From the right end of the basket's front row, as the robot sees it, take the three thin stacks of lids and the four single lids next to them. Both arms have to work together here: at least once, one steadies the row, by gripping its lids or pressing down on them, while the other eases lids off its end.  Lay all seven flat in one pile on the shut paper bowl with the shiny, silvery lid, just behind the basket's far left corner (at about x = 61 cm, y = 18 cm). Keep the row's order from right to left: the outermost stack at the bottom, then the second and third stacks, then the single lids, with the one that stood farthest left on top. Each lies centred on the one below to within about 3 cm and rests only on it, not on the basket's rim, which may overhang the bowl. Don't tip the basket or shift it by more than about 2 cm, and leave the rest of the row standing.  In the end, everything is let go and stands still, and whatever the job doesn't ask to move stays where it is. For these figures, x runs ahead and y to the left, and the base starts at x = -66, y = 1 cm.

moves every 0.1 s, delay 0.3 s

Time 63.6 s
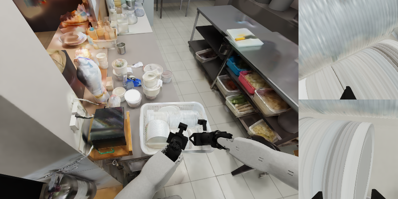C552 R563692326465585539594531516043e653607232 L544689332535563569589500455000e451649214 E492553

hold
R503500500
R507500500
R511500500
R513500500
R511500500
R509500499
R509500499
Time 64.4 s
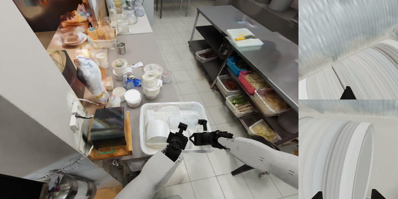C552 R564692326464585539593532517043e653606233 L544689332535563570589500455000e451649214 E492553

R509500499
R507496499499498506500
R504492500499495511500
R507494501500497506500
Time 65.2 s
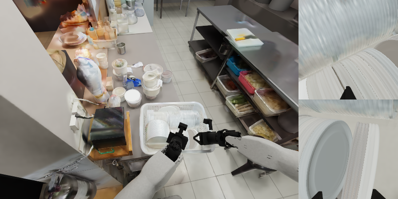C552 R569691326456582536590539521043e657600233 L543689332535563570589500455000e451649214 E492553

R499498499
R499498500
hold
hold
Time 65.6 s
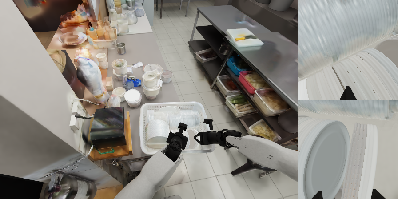C552 R569691326456582537590539521043e657600232 L543689332535563570589500455000e451649214 E492553

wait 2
R499500500500502498500
R498501499500505495500
R496502499500506495500
R494502497500505496500
R496502497501505495500
R496502498501505494500
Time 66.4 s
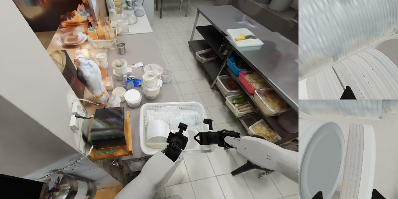C552 R569692327462584539592534517043e657602232 L543689332535563570589500455000e451649214 E492553

R495502498500505495500
R494503498500506495500
R495502498501506495500
R494502498500505495500
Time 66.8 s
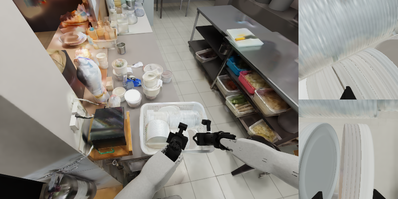C552 R569693326472586542596526510043e654606231 L543689332535563570589500455000e451649214 E492553

R495501498500502497500
R497499500
R499497502500500500475
R501497502500500500475
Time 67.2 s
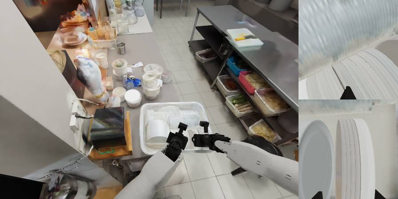C552 R567695325482588544598519502043e651610230 L543689332535563570589500455000e451649214 E492553

R500497502501500500487
R501498502501500500495
R501498502500500500495
R501498502500500500495
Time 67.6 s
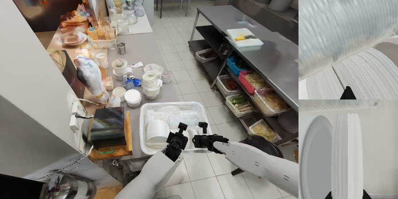C552 R566695324482588544598519502023e650611230 L543689332535563570589500455000e451649214 E492553

R500498501500500500505
hold
hold
hold
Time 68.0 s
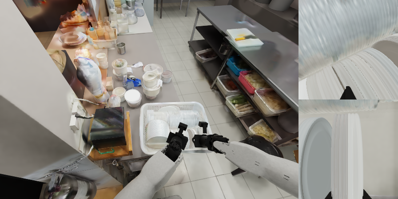C552 R566695325482588544598519502023e650611230 L543689332535563570589500455000e451649214 E492553

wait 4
R504490500
R508481500
R510470501502500500500
R511466501504501499500
R507466497506501499500
R503465496508501499500
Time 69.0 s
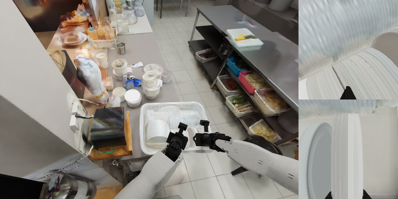C552 R567690326481587545598520502023e652608231 L543689332535563570589500455000e451649214 E492553

R503464496508501500500
R503476497505501500500
R500468501507502500500e506489494 L505485503
R496455504511504501500e506490494 L510471506
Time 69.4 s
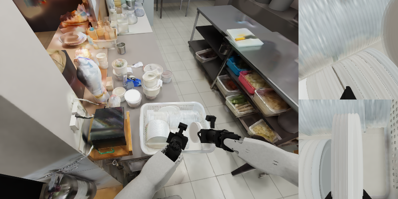C552 R570675326483583553598519502023e658600230 L543689332535563570589500455000e451649214 E492553

R482460509509504505500 L506466501
R474477512504503507500 L499464497504499497500
R473485519503504507500 L494466493504498497500
R479488514502503506500 L495480493502499498500e487498497
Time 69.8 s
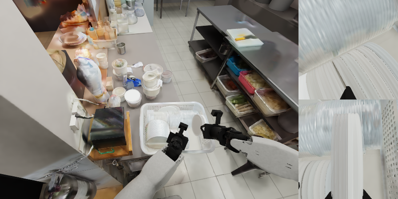C552 R569660329484575564598520501023e660597229 L543687331533566567589501455000e451649214 E492553

R479492515501503506500 L489486488502499498500e479497493
R475495518500503507500 L481483484504499498500
R469492523501504509500 L474479481504498498500
R475493516501503507500 L482485484503498498500
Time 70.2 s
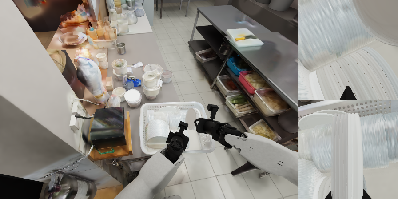C552 R560655334481571568596528497023e654605231 L541680327533565568590500456000e448649211 E492553

R476494516501503506500 L484486482503499498500
R474495519500504507500 L480484481503499497500
R470493524500504509500 L478479479504498496500
R475492517501503507500 L481486485503498498500
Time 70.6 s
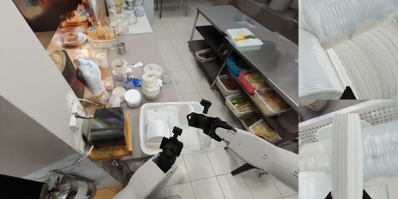C552 R551654341478569569593536493023e645615234 L531678320532565569590502457000e438647204 E492553

R476494516501503507500 L483488484503498498540e475490486
R473496518500503508500 L480486481503498497540e471488484
R470496523500504508500 L476483479504499497531
R475494516501503507500 L481489484503499498510
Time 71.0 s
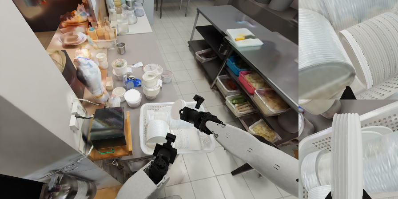C552 R542652348475567570589545489023e635624238 L522676312531563571591502459005e429645195 E492553

R474495515501503507500 L482492482502499498500
R473498518501503507500 L480489481503498497500
R469497524501504508500 L477487478504498497500
R474495517501503507500 L482492482503498498500
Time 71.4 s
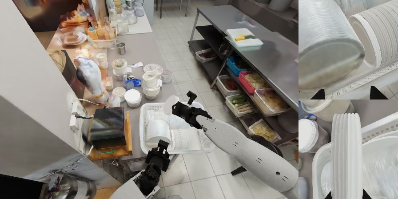C552 R532652355472564571584552485023e625630243 L513675304531562572591502460039e418640188 E492553

R474495516501502507500 L482493483503498498500
R472498519501503508500 L480489482503498497500
R471500523501505508500e462512509 L477487479504498497500
R474496516501503507500 L482492483503499499500
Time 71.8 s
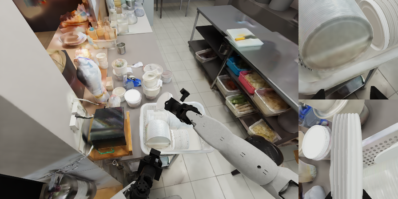C552 R523652362470561573578560482023e614635247 L505675295530561574592501462039e409634180 E492553

R472497514500502507500 L494492492
R471499519501503508500 L502489502502500497500e503499495
R470500525501504509500 L505486506503499497500e506502497
R476498515501502507500 L505487505503499497500
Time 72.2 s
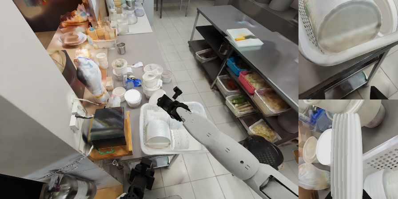C552 R513653369468558575571567479023e603639250 L496675287529560575593502463039e402627174 E492553

R475497515500502506500 L508489501502500497500
R472499519501503507500 L506489502502500498500
R469501524501505509500e458503509 L504491503
R474498514501503507500e468502504 L503494502
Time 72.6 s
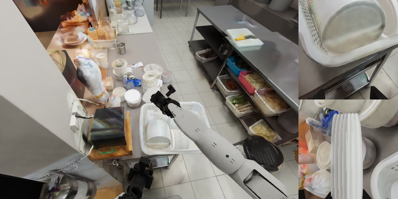C552 R504654376466554577564573476023e592641254 L495674288528559576593502464039e402627173 E492553

R474500513499503508500 L501496501
R473505518498504509500 L501497501
R473509525497506510500
R477501514499503507500
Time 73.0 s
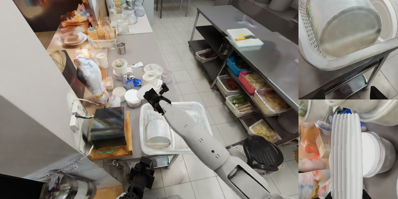C552 R494655383465551579555579474023e580642256 L496672288529558576593501464039e402627173 E492553

R478503511497503509500
R480509513496504511500
R485515516494506509500
R486507508496503506500
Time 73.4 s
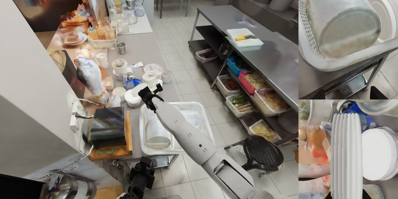C552 R485658390464549579545584468023e569641260 L496672288529557576593501463039e402627173 E492553

R485501506498502506500
R488501507498502506500
R492505508497503505500
R492504505498502504500
